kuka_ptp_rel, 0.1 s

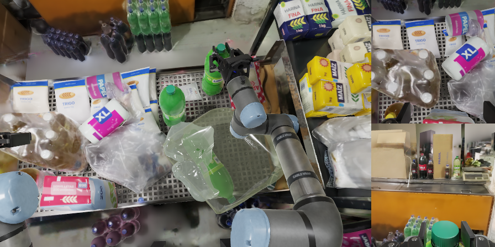R joints 86 -51 85 -201 -73 -4, 879 -98 337, 95 23 -20, 24 -97 0, 46. L joints 102 -90 73 -93 -94 11, 524 481 494, 34 0 -94, 1 -100 0, 87. Camera 365 46 1082, 29 -1 -96, -3 -100 0

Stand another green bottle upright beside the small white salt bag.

R: PTP_REL {A1 -0.12, A2 -0.87, A3 0.89, A4 0.08, A5 0.11, A6 -0.04}
R: GRIP(52.7)
